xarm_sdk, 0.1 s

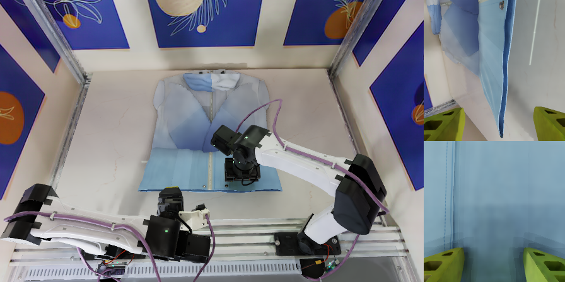R 190 -98 102, 6 0 -100, -2 -100 0, 44. L 99 100 160, 76 -1 -65, -65 -3 -76, 53. Camera -116 -7 857, 51 0 -86, -2 -100 -1
right.set_servo_cartesian([190.1, -97.5, 101.5, -179.8, -3.6, -0.9])
right.set_gripper_position(408)
left.set_servo_cartesian([99.4, 99.5, 160.3, -130.8, -1.5, -89.4])
left.set_gripper_position(486)

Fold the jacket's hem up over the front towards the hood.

right.set_servo_cartesian([177.6, -101.0, 109.6, -180.7, 0.1, 1.1])
right.set_gripper_position(0)
left.set_servo_cartesian([116.5, 103.4, 139.5, -131.9, -0.1, -88.9])
